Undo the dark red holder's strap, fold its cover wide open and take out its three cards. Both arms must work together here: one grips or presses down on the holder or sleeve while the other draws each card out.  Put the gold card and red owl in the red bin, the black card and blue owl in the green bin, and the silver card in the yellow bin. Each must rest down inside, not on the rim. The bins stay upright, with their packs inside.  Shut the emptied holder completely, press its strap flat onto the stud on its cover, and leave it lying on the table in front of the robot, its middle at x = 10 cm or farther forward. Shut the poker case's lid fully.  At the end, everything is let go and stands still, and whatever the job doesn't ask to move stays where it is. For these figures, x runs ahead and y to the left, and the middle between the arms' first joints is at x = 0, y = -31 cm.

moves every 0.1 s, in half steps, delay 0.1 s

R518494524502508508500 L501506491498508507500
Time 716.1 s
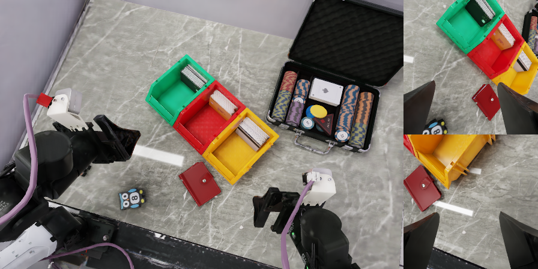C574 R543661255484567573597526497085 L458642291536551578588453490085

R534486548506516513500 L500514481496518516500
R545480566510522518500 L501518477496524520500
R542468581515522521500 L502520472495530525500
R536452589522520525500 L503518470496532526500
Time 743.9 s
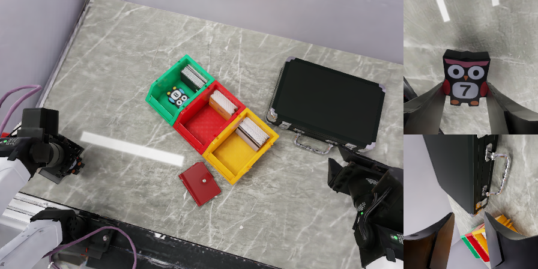C574 R586660281527567570477575438043 L412682280472595515552502585053

L501484504
L501486504
L501490504
hold
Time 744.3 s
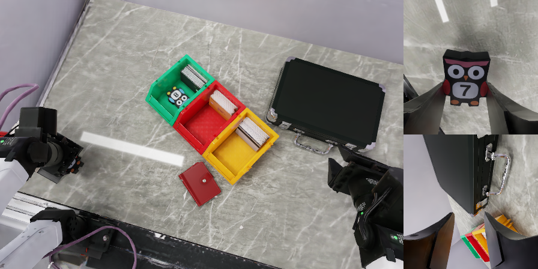C574 R586660281527566570477575438043 L412681281472594516552501585053

hold
hold
hold
hold
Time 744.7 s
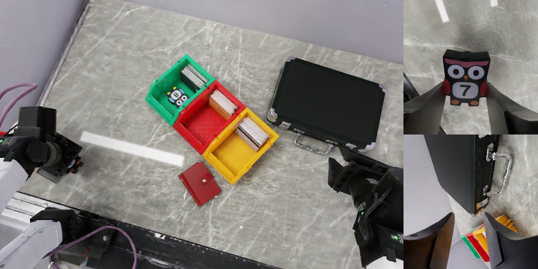C574 R586660281527566570477575438043 L412680281472595516552501585053

R494502495498492494500 L502472501
R487504491496484489500 L502442501
R481504487497476482500 L505416503
R483504486497478484500 L503434497
R478504484499474482500 L529458493498500499490
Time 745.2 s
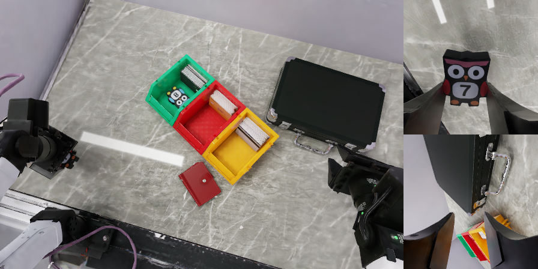C574 R585660281526566571483575436043 L412671284472594519552498586053

R473508481498472480500 L557476495495502497490
R470512478497468478500 L576476504497504497490
R467520475495466476500 L581480517501500498490
R466526471493466477500 L579490520501496498490
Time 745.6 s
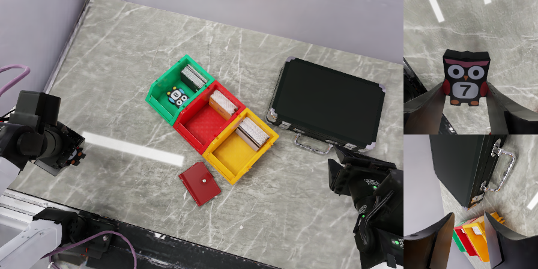C574 R583658280524563574496577436043 L421665285475595521557497582053

R464528471493466477500 L579498520502496499490
R471526475494472481500 L553500515502494501490
R471524475494472481500 L554498519504494501490
R471524475494470481500 L557496522507494502490
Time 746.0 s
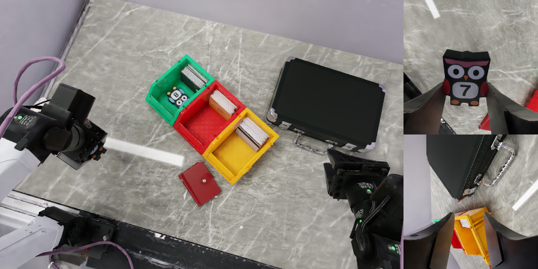C574 R580659278520562576512575435043 L434664287478595522559495580053

R468526472494468479500 L574496530507498502490
R471526473495474483500 L555498523505496503490
R471528473493474483495 L554500525507496502490
R470528471492472481495 L556498527507496502490
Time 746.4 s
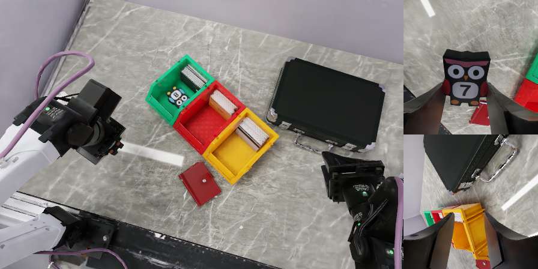C574 R578659277516561578526573437043 L445663290480595523560493579053

R468530470492468480500 L575496531509500501490
R472530471493474483500 L558498524507500502490
R472534469490472482500 L556500525507498502490
R471534467490472482500 L561498527509498501490
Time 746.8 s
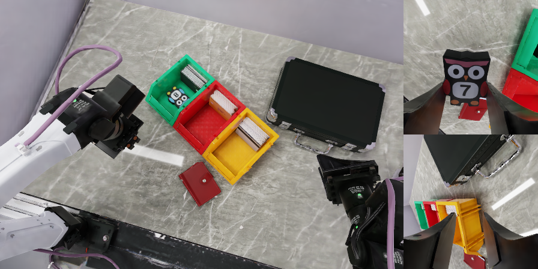C574 R575658276513559579539571441039 L455662294482595525562491578053

R469536466490468480500 L578496535511500501490
R473536466489474485500 L558500526507500502490
R472538465488474483500 L556502525509500501490
R470538463488472483500 L561500527509500501490
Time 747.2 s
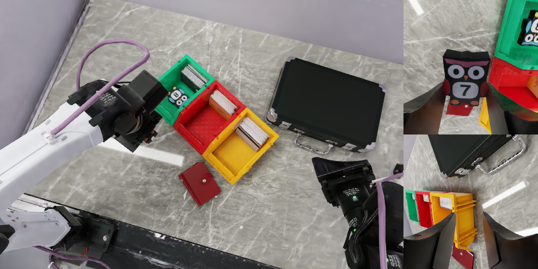C574 R573658274509558581551567446039 L466661297484595528563488577053

R465538463488468481500 L578498530511502501490
R472538465487474485500 L560500525507502502490
R472538465486474483495 L556502525507500504490
R472540463486472483495 L558500526507500504490
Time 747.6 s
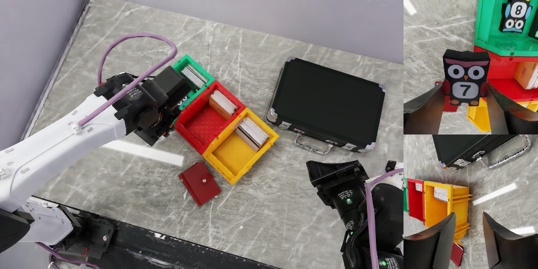C574 R570659273505559581562562451038 L478660301487594531565484575053

R469538461487468479500 L576498529509502501490
R475536466489474485500 L556504518507504504490
R474538464488474483500 L553508517506502505490
R474538462488472483500 L555506521506502505490
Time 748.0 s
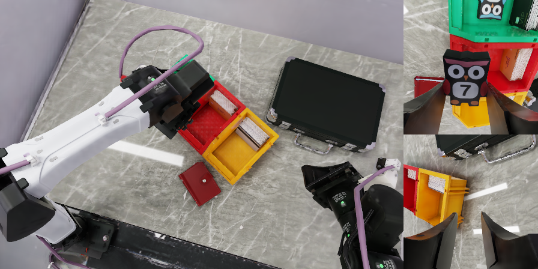C574 R567659271501559580572555458035 L489659305490594534566481573053

R469540459487468479500 L574504530509504503490
R476538463489474485500 L554508519507502504490
R474540462486472481500 L546530515506502506490
R473542460487468479500 L540548515504502507490
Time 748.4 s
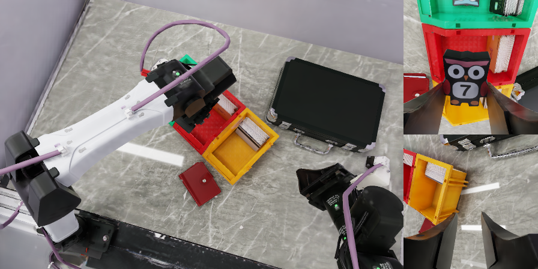C574 R564659269497560580581549467035 L500659308493593536568478570053

R471540461487470479500 L539550519506500506490
R471536459492466475494 L532570515506500505490
R468538458496462472494 L522578512507500502490
R478540461495470476500 L512560511508498500490
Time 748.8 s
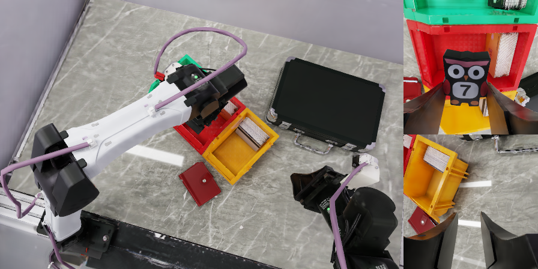C574 R560660267491561579589540479031 L505667310492593536569479570053

R478540461495470476500 L504572507507498502490
R481540464495472478500 L502572506507498502490
R478540463495472478500 L502576506506498505490
R486538467495478483500 L499562504506500505490
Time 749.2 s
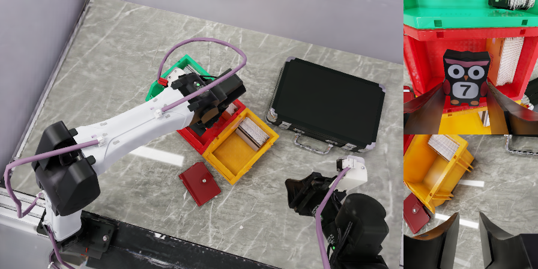C574 R556661265486560579595531493029 L506674310493593537568478569053

R489536470495482483500 L501556504506500505490
R491538471493484485500 L499550502506500505490
R491540469493484485500 L496548501506500505490
R493538471494486487500 L494548500504500507490
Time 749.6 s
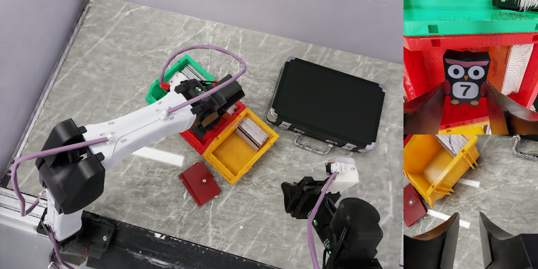C574 R554661264483559579597525502029 L507679311494593537568477569053

R494538473492488488500 L493548498504500507490
R494536475492488488500 L494546500504500507490
R494536475492488488500 L491546499502500508490
R496538472493488490500 L491546497502500508490
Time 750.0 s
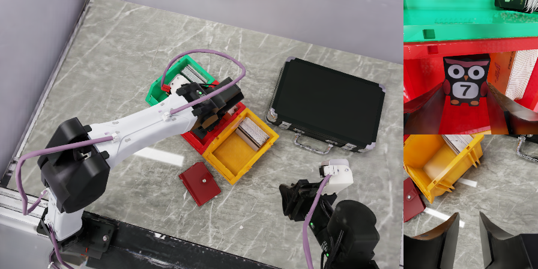C574 R553661263481559579597521508029 L507683311494592538568476569053

R498536473493492492500 L491540497502500508490
R499538475491494492500 L491534497502500508490
R499536477490496495500 L491530497502500508490
R500536479490498495500 L491528497502500508490
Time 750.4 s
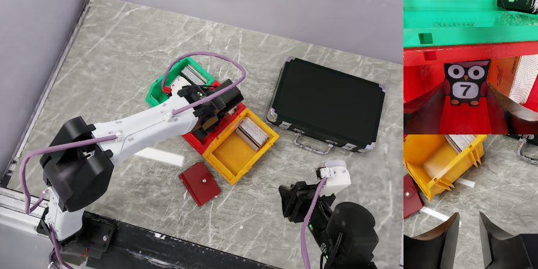C574 R552661262480558579598519511029 L507685311494592538568476569053

R502536479490498495500 L488528495502500508490
R502536479491498497500 L488528495502500508490
R502532480491498497500 L490524495502500508490
R502520487493500498500 L495514497
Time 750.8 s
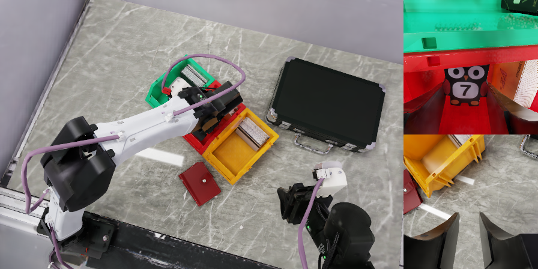C574 R552664261480560577598518512029 L506687311493592538568477569053

R503506495 L498504501
hold
hold
hold
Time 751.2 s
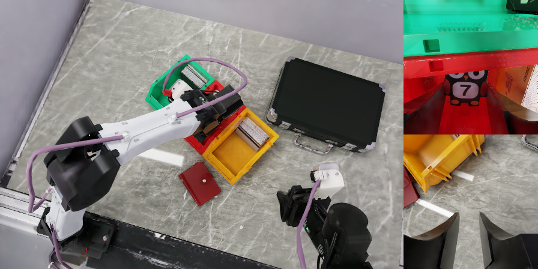C574 R552666259480562576598518512029 L506688311491592539569478569053

hold
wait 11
R488502493505488490495 L500498500500500500514
R478504488509474483495 L500498500500500500511
R469504480513464475495 L500498500500500500511
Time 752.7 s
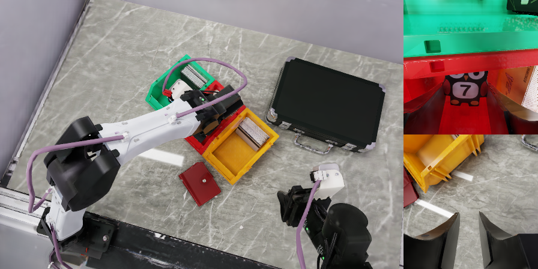C574 R552666259480562576598516513027 L506688311491592539569478569058

R467504481514458471500
R472502484514462471500 L500468500
R477504486513466473500 L500438500
R481506487511470476500 L502408501
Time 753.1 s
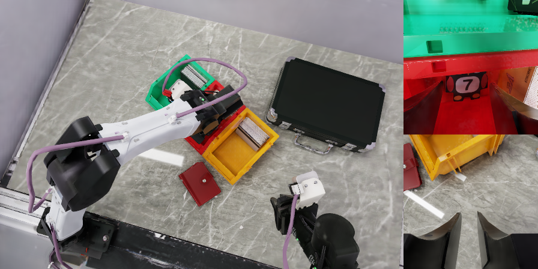C574 R546666256472560575594503533024 L505688310490592538569479569064

R489506491507478481500 L508408506
R485504492509476481500 L508396500503508495500
R482504489508474479500 L501398489501514498500
R479506488509474481500 L502406485500518500500
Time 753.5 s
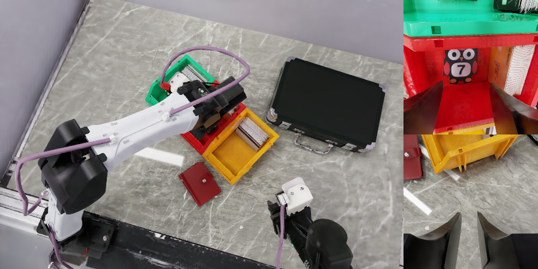C574 R544667254469560574589492544024 L506678311490592539569478569064

R476506484511468476494 L502420474502532501500
R476508482513466473494 L506438465503546503500
R471508480513460469494 L507458454501556504495
R468508478515458468500 L507476450502562506495
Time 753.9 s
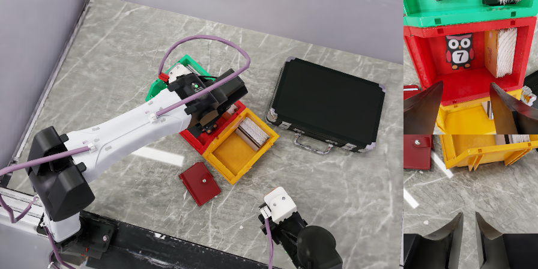C574 R540667252463559572580480557018 L505667308494591541577478560063

R471508480515458466500 L510492451501564504495
R473508479515460466500 L516498455503564503500
R473508481515460466500 L520498456502566501500
R475510480515460466500 L523496459504566499500
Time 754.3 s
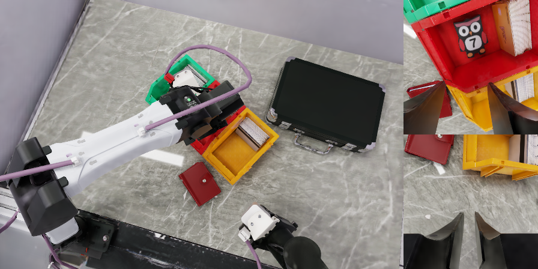C574 R534667248456560567561465571017 L504667301500591541591483538059

R475510480517460468495 L525496459503566497495
R475512480517458468495 L525496459505566496495
R473512479520458469495 L526496461505566496495
R471508482523458472500 L527496458507566496500
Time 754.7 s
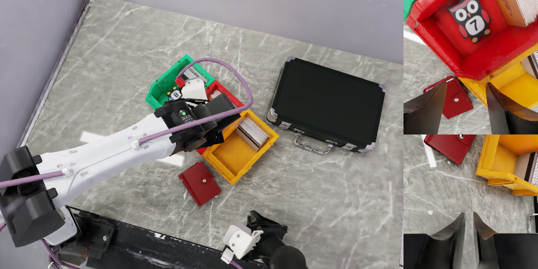C574 R529669245451561562539451578013 L503669294508592539598486512054

R471506482525458473500 L526494461511566495500
R470502484528458475500 L525494459513566496500
R467498487529458479500 L527494460517566495500
R463496488529458479500 L530494461519564492500
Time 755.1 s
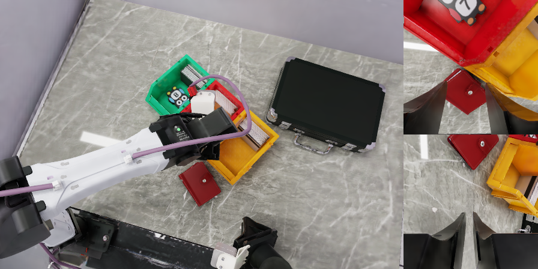C574 R525671241447563556513440579012 L503671287517591538598488485053

R461494489530458480500 L529496464519564492494
R461492489530458480500 L529494464519564492494
R461496489530458480495 L531492465519564492494
R462498486529458479495 L532492463519564492500
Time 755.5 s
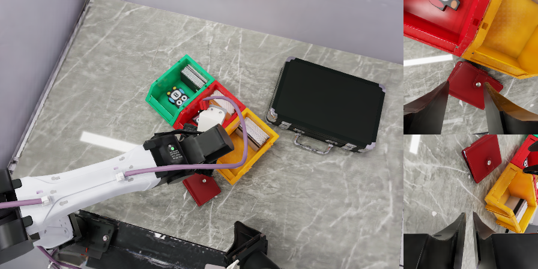C574 R520671238442563552489431572010 L503673281526589538590492458048

R460498487529456479500 L532494463519564492500
R460496485530456480500 L530494461519564492500
R460496485528456481500 L530500461519564492500
R460498485528456481500 L532504461519564492500
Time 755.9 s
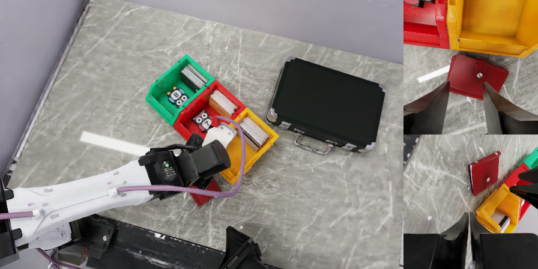C574 R515672235439564546467426558004 L502674274534587535576496435046

R468496491521468487500 L534500473514548491500
R473496494516476491495 L533506486511534488500
R477494494513480496495 L532506494507522488500
R479494494511482496500 L529512498505516488500
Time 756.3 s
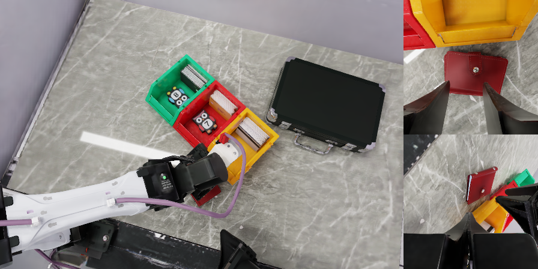C574 R512673233438566542452425545000 L503677270539586532562501422046

R479494494510484497500 L530510495503514489500
R481496493508486498500 L530510497503512489500
R481498493506488498500 L528514496503512491500
R481494493506488500500 L527518494501512491500
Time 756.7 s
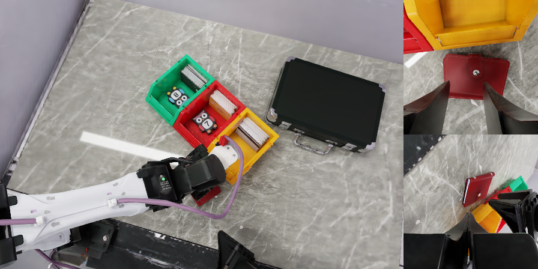C574 R511673233437566541446425539000 L503679271542585533561501420046

R481494493506488500500 L527522492502512493500
R484494496504490501500 L525518494500512494500
R487494498505494503500 L525516492500510494500
R487494498503496503500 L524512495500510494500
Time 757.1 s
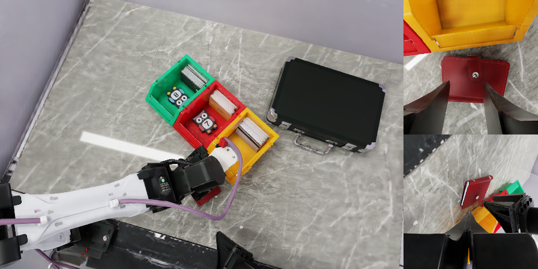C574 R510673232437567540443426535000 L503681270543584533560501420046

R487492498501496504500 L524510495498510494500
R489494499 L522510495499510496500
R492496500 L521508494499510496500
R494494500 L520506496499508496500
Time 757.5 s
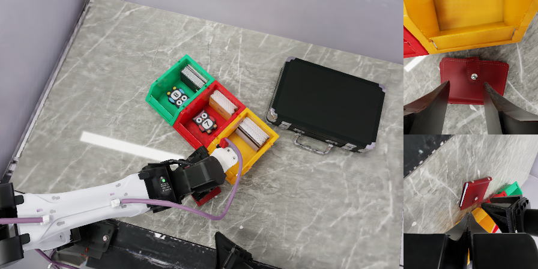C574 R509673232437566540443425534000 L504681270544584532559500419046

R493494498 L516500497501506496500
R496496499 L512498498
R498498499 L506496498
hold
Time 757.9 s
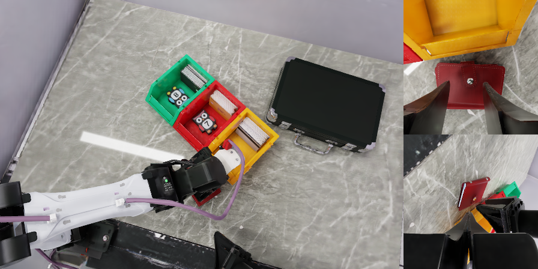C574 R509672232436566540443425533000 L506682270546583531556499417046

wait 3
L498510499
L499520498
L499522498
L498528499
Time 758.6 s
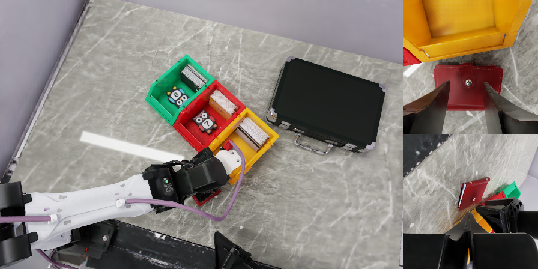C574 R508672232436566540444425533000 L507683270547583531556499417046

L496526499
L498520501
L498518501
L498518501
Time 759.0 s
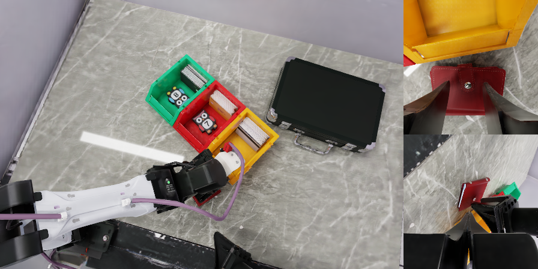C574 R508672232436566540444425533000 L507686269547583530555499417046

L498522501
L496524499
L496520499
L496512501
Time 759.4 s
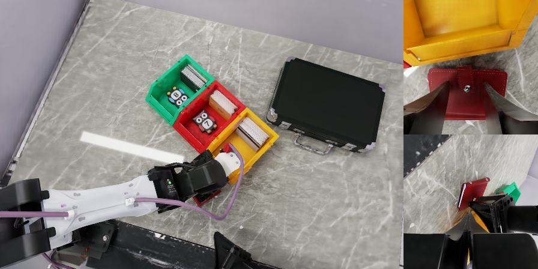C574 R508672232436566540444425533000 L507688269547583530555499417046

L496508501
L496508499
L494508500
L494508500
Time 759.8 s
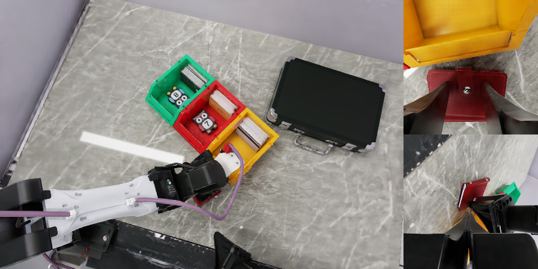C574 R508672232436566540444425533000 L507688269548582531555499417046

L494508500
L494508500
L494508500499500502463
L494508500499500502463
L494508500499500504474
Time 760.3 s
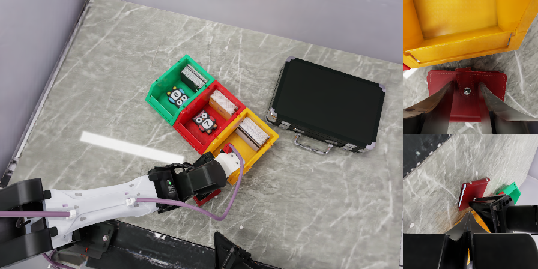C574 R508672232436566540444425533000 L507688269548582531555499417027

L491508499499500504490
L491508499499500504490
L491508499499500504490
L491508499
L491508499
L491482499
L491456497499502504490
L486454490499518504490
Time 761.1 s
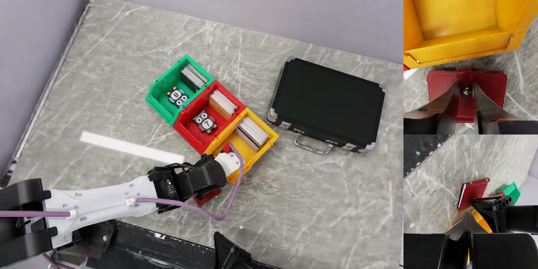C574 R508672232436566540444425533000 L507688269548582531555499417019

L480450481499534504490
L487450477499546498490
L492454475500554494490
L490462476501556491490
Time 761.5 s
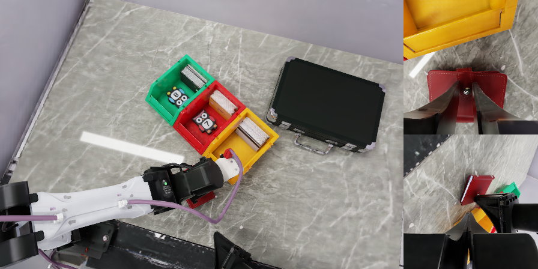C574 R508672232436565540444424533000 L504686266547585523544500410019

L489468476502558493490
L490468476501558491490
L495464476501558489490
R480506508501508502500 L497464476500560487490
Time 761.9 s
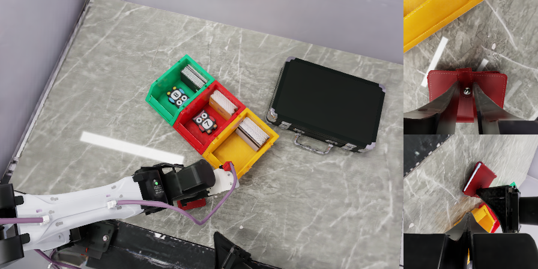C574 R508672232436565540444424533000 L500686262551586510520499402020

R457514517502514501500 L494464475501560489490
R437518526504520505500 L494466473501560489490
R430512538505528511500 L491466469499560490490
R428496545508532519500 L489468470499560490490
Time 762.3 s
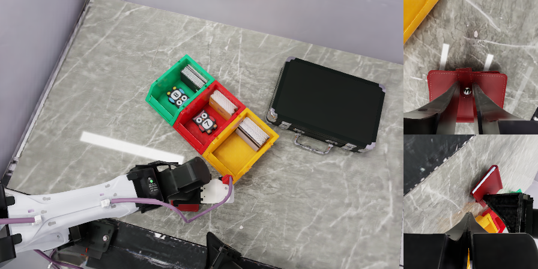C574 R503679232441571539438430536000 L498686259552586496494498400020

R427482548511532524500 L487468471499560490490
R433484548510526524500 L488470468496560489490
R447492546508522519500 L489470470496558489490
R468492537507518515500 L495468476496546489490
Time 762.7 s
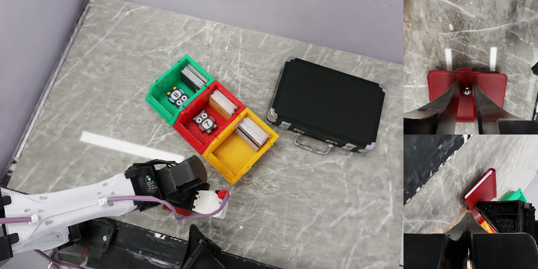C574 R492681237443568545444427539000 L495686255548586481468497405020

R475492533506514513500 L501476483496534489490
R480492531505512511500 L507480488496524489490
R485498532505512509500 L510484491496518487490
R489500531504512507500 L508488493496516489490
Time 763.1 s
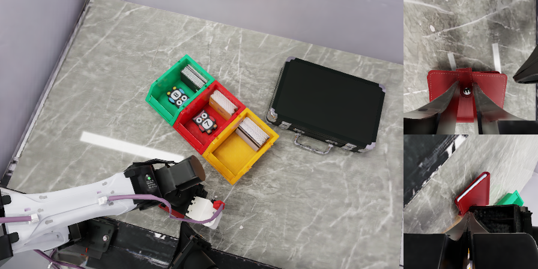C574 R487681239442566547447425539000 L493686253545585474454497411019

R496496526504510507500 L506494494495512491490
R501492523504510507500 L509498495495508491490
R504490520504508507500 L510502497495506491490
R505492517504508505500 L512502498495504491490
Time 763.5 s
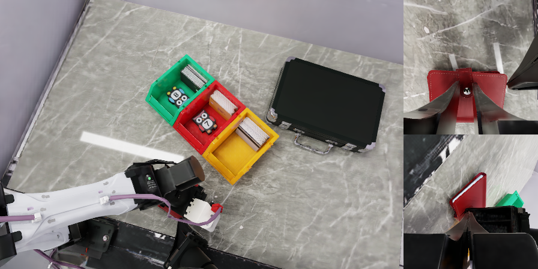C574 R485682240441565548448424540000 L493688252545585472450497413019

R505494517504508505500 L512498498495504491490
R507494517503508503500 L512498498495504491490
R507496515503508503500 L512496498496504493490
R507498508501506502500 L512496498496504493490
